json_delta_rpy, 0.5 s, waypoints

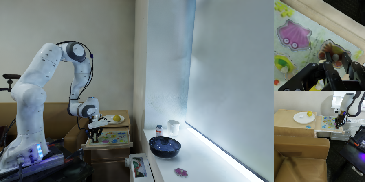R 394 23 -16, 3 2 -100, -95 32 -2, 27. Camera -204 -851 506, 79 60 -13, 61 -79 0

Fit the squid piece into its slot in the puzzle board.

{"arm": {"position": {"x": 21.1, "y": 30.6, "z": 49.1}, "rotation": {"roll": -0.1, "pitch": -0.1, "yaw": 0.0}}}
